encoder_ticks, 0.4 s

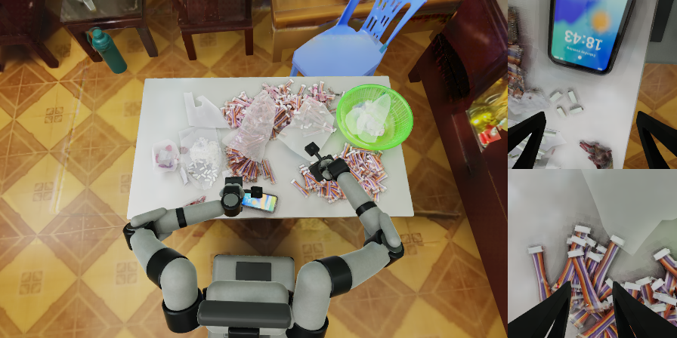R joints -40 52 -46 -94 41 55 -20, 497 -251 87, 27 19 -94, 61 -79 1, 39. L joints -40 38 -71 -121 -34 73 -72, 371 78 77, 3 3 -100, -100 -4 -4, 89. Camera 67 -21 1280, 33 2 -94, 3 -100 -1
1593,2636,1530,980,2513,2677,1819,39,1591,2482,1243,676,1664,2884,1229,89

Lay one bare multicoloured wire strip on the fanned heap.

1659,2608,1564,894,2668,2725,2049,40,1691,2657,1361,561,1727,2839,1283,90
